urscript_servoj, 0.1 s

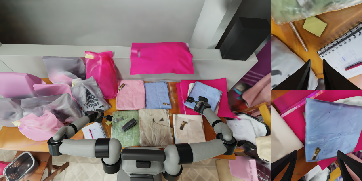R joints -71 72 -81 -90 16 28 -31, 460 -449 152, 39 -18 -90, 82 -37 43, 78. L joints -63 84 -84 -114 -10 13 -47, 333 338 84, 11 1 -99, -98 17 -10, 24. Camera -100 22 1246, 52 3 -85, 5 -100 -1
servoj([-1.2310, 1.2630, -1.4145, -1.5681, 0.2748, 0.4900, -0.5492]) # right
rq_move(33) # right
servoj([-1.0929, 1.4727, -1.4716, -1.9962, -0.1705, 0.2200, -0.8225]) # left
rq_move(188) # left

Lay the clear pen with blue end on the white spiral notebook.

rq_move(27) # right
servoj([-1.0815, 1.4086, -1.4400, -1.9986, -0.0877, 0.3610, -0.8121]) # left
rq_move(185) # left
